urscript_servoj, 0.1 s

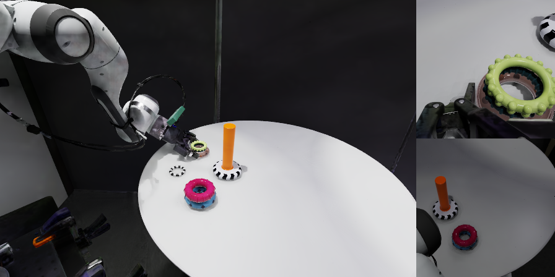R joints 17 53 5 -93 -87 120 -39, 708 87 13, 51 -70 -50, -80 -60 1, 88. Camera 185 -493 500, 61 63 -48, 71 -70 -1
servoj([0.3052, 0.9256, 0.0843, -1.6162, -1.5101, 2.0966, -0.6866])
rq_move(0)

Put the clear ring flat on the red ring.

servoj([0.3040, 0.9218, 0.0852, -1.6228, -1.5153, 2.1005, -0.6743])
rq_move(115)
